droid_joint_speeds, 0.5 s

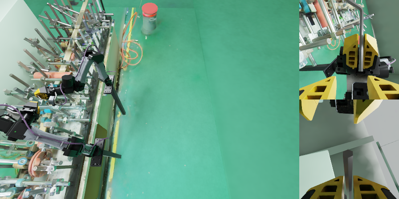R joints 61 83 54 61 25 -99, 272 25 1300, 75 47 46, -34 -32 88, 6. L joints -15 84 110 -72 59 -27, 248 96 1304, 11 -92 -36, -31 -38 87, 31. Camera -406 389 2034, 1 -42 -91, -100 -2 0

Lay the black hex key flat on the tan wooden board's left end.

[0.00, 0.00, 0.00, 0.00, 0.00, 0.00, 1.00, -0.01, 0.01, 0.02, -0.01, -0.01, 0.00, 0.66]
